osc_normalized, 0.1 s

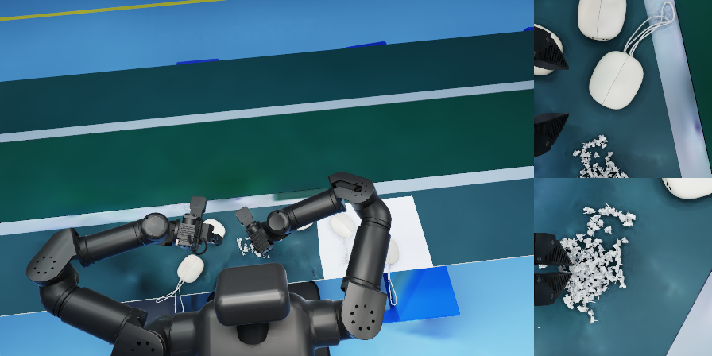R 258 -36 43, 0 0 -100, 46 -89 1, 8. L 287 163 128, 0 0 -100, -20 -98 0, 53. Camera 51 -48 1270, 37 -2 -93, -11 -99 -2

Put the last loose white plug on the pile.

[0.006, -0.001, -0.004, -0.003, 0.006, 0.003, 0.49, 0.000, 0.000, 0.000, 0.000, 0.000, 0.000, 0.01]
